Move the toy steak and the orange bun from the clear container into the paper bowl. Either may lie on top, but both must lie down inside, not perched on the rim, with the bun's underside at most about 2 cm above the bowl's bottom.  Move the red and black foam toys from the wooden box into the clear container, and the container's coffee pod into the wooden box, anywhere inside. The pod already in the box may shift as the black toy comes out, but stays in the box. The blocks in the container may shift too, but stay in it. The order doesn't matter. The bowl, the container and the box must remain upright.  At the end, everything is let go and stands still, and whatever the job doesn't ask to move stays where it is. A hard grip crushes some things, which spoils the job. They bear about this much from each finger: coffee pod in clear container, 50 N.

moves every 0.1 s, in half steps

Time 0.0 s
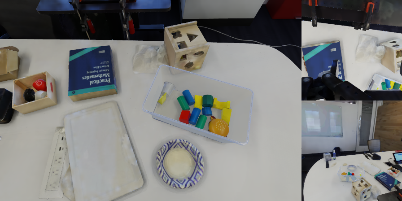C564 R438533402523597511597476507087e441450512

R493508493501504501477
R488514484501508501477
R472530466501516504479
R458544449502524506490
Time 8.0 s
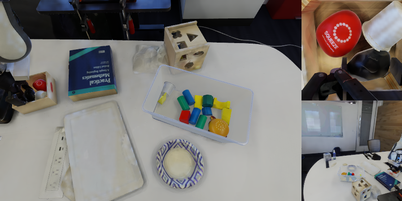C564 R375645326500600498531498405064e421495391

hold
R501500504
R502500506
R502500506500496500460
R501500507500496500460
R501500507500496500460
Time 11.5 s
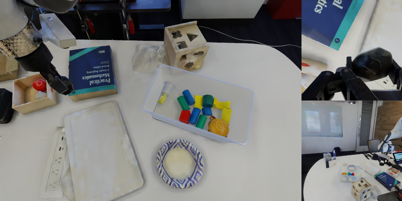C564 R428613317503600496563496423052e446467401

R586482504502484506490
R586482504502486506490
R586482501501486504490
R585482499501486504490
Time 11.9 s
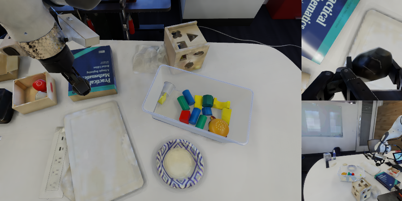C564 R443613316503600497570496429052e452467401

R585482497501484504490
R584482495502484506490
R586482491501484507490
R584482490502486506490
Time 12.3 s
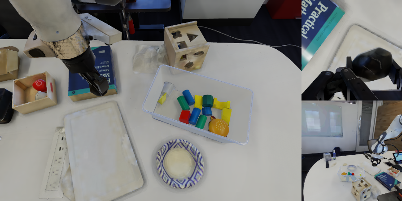C564 R457612315503600496576495436052e456467402

R586486488502486506490
R584490490502484506490
R583494488505484506490
R583498488505484506490
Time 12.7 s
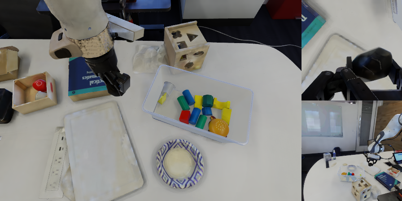C564 R471610314504600495582494443052e461467403

R582500487505486506490
R582500487505486506490
R582502487505484509490
R583502485505484509490
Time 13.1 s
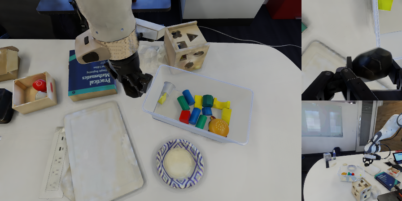C564 R485610312505600495587494450052e466470402

R583502485505484509490
R585504484505486509490
R577506485505486509490
R566508484504488507490
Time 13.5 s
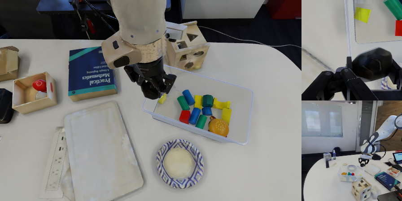C564 R499611310505600496591494458052e470473402

R553510485504490507490
R529508488505494509490
R520508490504496510490
R516508491504496510490
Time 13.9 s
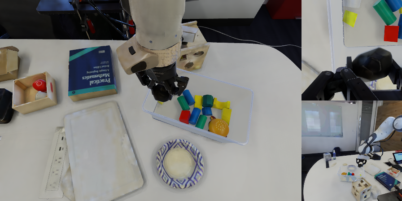C564 R506612309506600496592493462052e473476401

R517508493504496510490
R517508495505496509490
R517508495505498509490
R512506495504498510490
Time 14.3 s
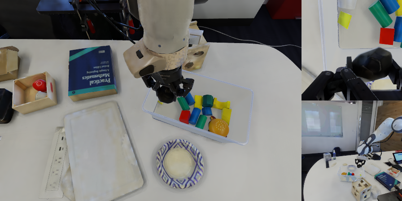C564 R509614309506600497593493464052e474478400

R507508496502498509490
R504510496502500509490
R503510497502500509490
R499506496502500509490
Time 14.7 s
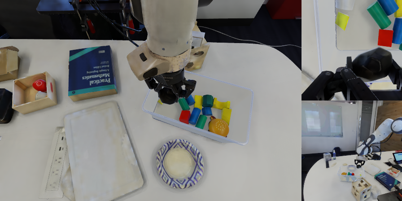C564 R510615308506600497593494465052e475480399

R499504496502500509490
R497500497502500509490
R497498497502500509490
R497498497502500509490
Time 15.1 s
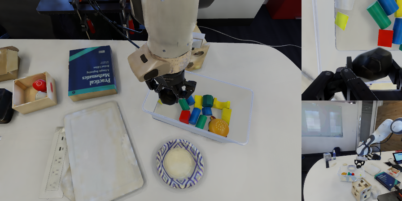C564 R511616308505600497594494465052e475480399

R496498498502500509490
R497498500502502509490
R497498500502502506490
R496500498
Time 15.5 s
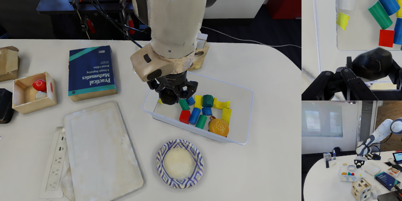C564 R511616308503600498594497465052e476481399

R496500498
R494500500
hold
hold
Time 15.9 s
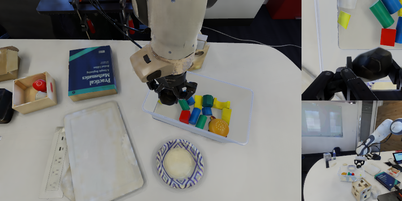C564 R510616308502600498593498465051e476481399

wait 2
R501510501
R501520499
R504544496
R506564492
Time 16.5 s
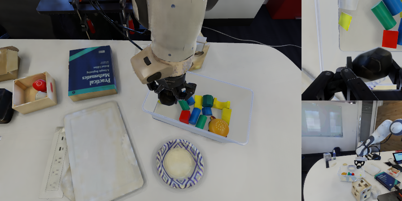C564 R510618309501600499594499465051e477483398

R511582488
R514592482
R517592480495500497490
R517590477493500495490
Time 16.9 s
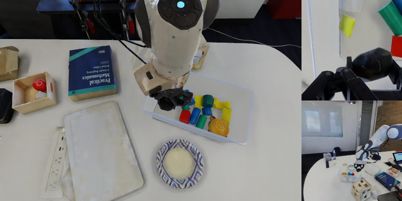C564 R510631309500600501594501465051e478492395

R518576478493500495490
R517562480495500494490
R517546480495502494490
R515534481495502494490
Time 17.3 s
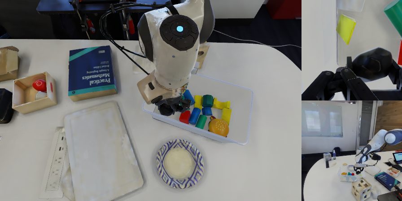C564 R510640308499600500594501466051e479499393

R514524482495502494490
R514520485495502494490
R512518487495502494490
R512516487495502494490
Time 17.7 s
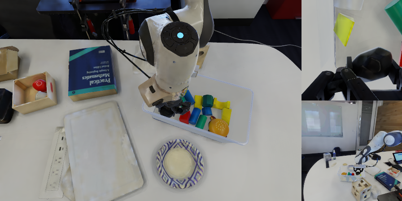C564 R511643308499600500594501466051e480502393

R511512488495502494490
R511508488495502494490
R511506488495502494490
R510504491495502494490
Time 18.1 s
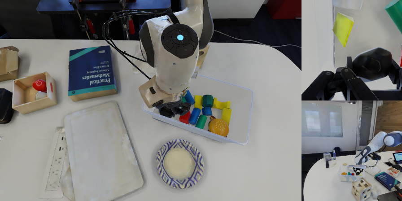C564 R511644307499600500594501466051e480503393

R510504491495502494514
R507504493498502494512
R506504498499502496512
R503502497499502496507
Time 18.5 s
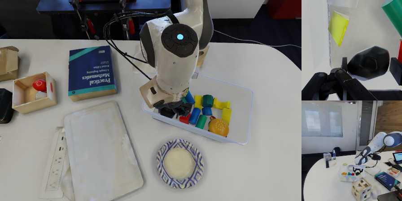C564 R512644306500600498594499466063e480504393

hold
hold
hold
hold
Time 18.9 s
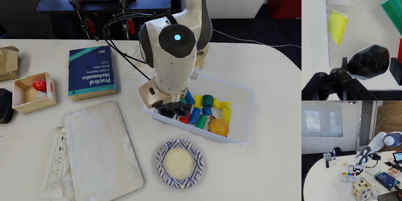C564 R512644306501600497594498465063e479504392

R500486503
R500476503
R498446504
R497418505
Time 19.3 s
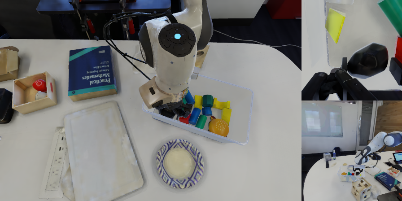C564 R513642305502600496593497464063e479503393

R501402526506498510500
R503396551513498523500
R507416580519498539500
R511436594521500551500
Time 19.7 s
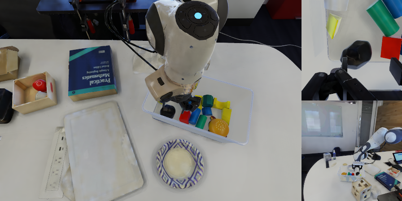C564 R516631308495600502594505465063e483496396

R508456594519500555500
R502470578514500552500
R494478556511500546500
R481482527506500534500
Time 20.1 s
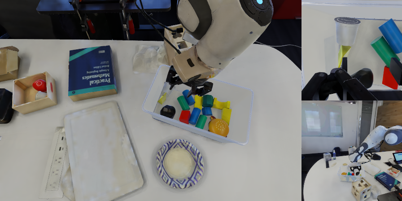C564 R521628322476597511591526467063e492495402

R478488514504500531500
R477490510504500529500
R480490510504500529500
R487488509503498527500
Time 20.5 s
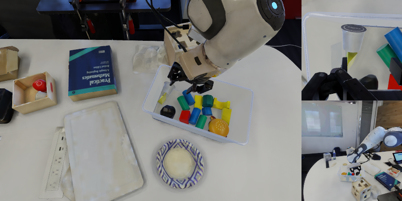C564 R521628325468594514588535468063e494498403

R490486509503498527500
R488486505500498524500
R487486503500498524485
R486484505500498524485
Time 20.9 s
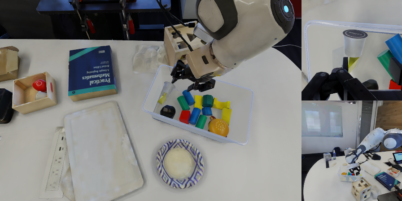C564 R522628328463592516586540469056e496500404

R483484502499498523487
R483484496497498518500
R482484495496498517500
R481484493498500515500
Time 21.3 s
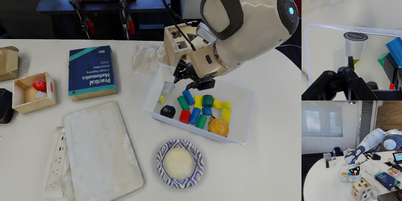C564 R523628328461590517585543469048e497502404

R478484493498500515500
R479484492496500514500
R485488495496498511500
R493492498498498507500
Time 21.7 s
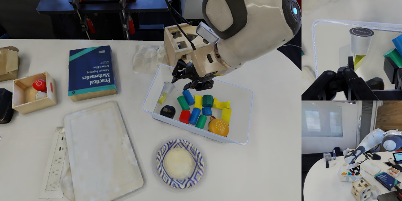C564 R520626328456589516583547469048e498502405

R496496501
hold
hold
hold
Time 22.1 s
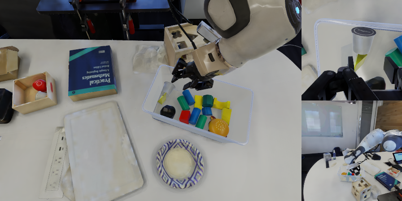C564 R520626328455588515582548469048e498503405

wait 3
R499512499
R496524498
R484548503500502497500
R475570508
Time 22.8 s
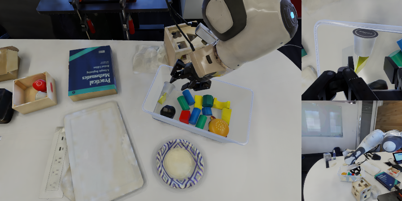C564 R518629328454587516582549469048e498504405

R473576508
R473576508499504496500
R478562509498504494500
R484552506498502494500
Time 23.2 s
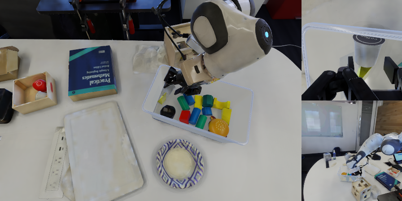C564 R514639330453587516581550469048e498509403

R491538505499502493500
R494528505499502493500
R498522504499502493500
R500518503499502493500
